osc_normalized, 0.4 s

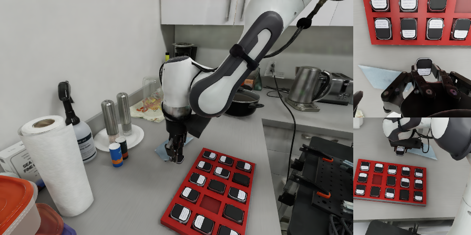R 553 273 62, -2 0 -100, -24 97 1, 41. Camera 248 645 483, 56 -67 -48, -76 -65 2

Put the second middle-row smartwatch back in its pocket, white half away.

[-0.340, 0.129, 0.001, -0.003, -0.003, -0.002, 0.98]
